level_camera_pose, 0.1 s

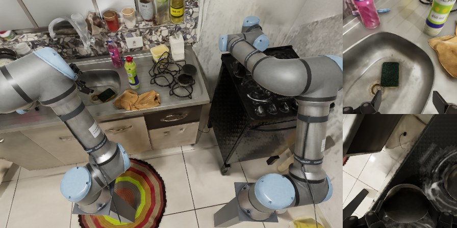R 401 904 884, 7 99 -11, 72 3 69, 77. L -507 934 794, 38 84 38, 70 0 -71, 87. Camera 1159, -1 84 54, 100 2 0
R600726471507599489572503569077 L373733449538584538570500429087

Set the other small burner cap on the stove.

R635726472506598482590503544037 L373733449538584539570501429087
